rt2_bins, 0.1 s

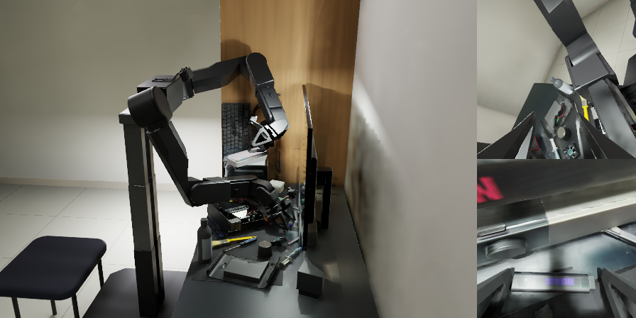R 514 -76 19, 64 -28 -72, -32 -94 9, 99. L 358 -27 320, -62 -73 -29, -35 59 -73, 46. Camera 477 -1704 884, -10 93 -34, 99 10 0

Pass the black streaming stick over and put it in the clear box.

0 128 128 128 127 126 129 0 128 128 128 128 128 128 139
